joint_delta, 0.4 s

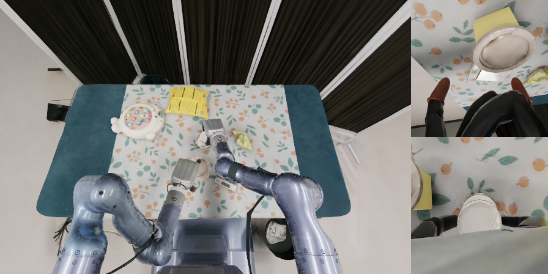R joints 90 -94 10 -65 18 39 -54, 537 -15 92, -7 40 -92, 99 17 0, 53, tips -12 84 132, -23 130 145, -27 74 91, -40 77 73, -56 76 66. L joints -95 -94 -2 -122 -7 99 34, 351 24 127, 3 -53 -85, 99 -13 11, 84, tips 27 64 143, 42 143 154, 35 73 86, 44 77 67, 58 79 57. Camera 218 -13 847, 39 0 -92, 1 -100 0

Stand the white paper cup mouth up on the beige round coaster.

R365591602384335462636498 L636631578470728389344508i500501500
